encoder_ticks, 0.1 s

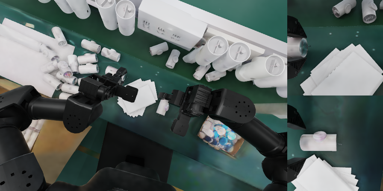R joints -50 -51 66 -122 24 -16 87, 322 -78 70, 2 17 -98, 13 98 17, 63. L joints -40 56 -70 -144 -58 71 -85, 378 160 88, 45 -6 -89, -88 15 -45, 43. Camera 264 29 764, 7 2 -100, 23 -97 0
1479,1464,2796,661,2318,1864,3035,63,1595,2686,1252,410,1388,2851,1082,43

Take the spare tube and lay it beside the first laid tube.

1446,1450,2809,643,2295,1880,3035,64,1605,2702,1258,387,1418,2808,1108,36
